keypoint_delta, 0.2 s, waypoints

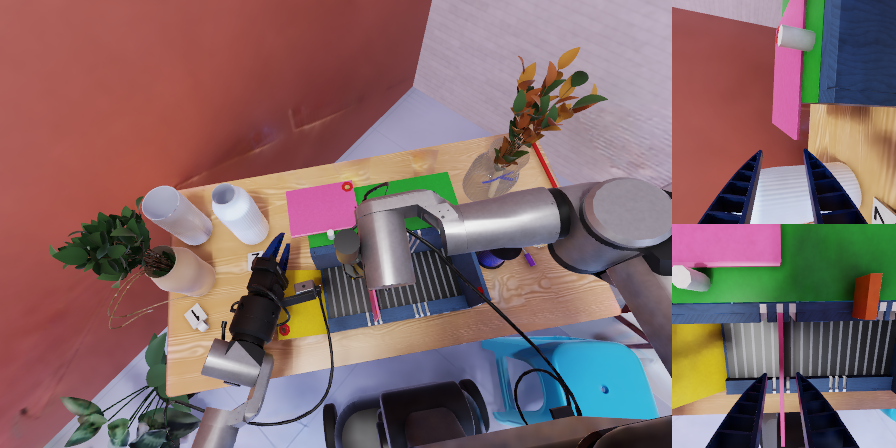R 41 709 173, -2 99 15, 99 0 16, 29. L -164 716 237, 19 25 95, 13 95 -28, 40. Camera 895, -5 93 37, 100 5 0

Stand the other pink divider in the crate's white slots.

R500500500496500499504500501 L504513496504494500522500494
